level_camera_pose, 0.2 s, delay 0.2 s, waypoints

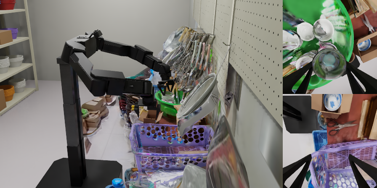R 35 665 1460, 2 99 17, 99 0 -11, 99. L 182 667 1856, 13 97 -20, -61 -8 -79, 82. Camera 853, 0 34 94, 100 0 0
R509666615502599517599500489099 L546667714513597480439492421082

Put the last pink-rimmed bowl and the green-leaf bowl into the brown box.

R509666615502599516599500489100 L535664709520595476440493420076
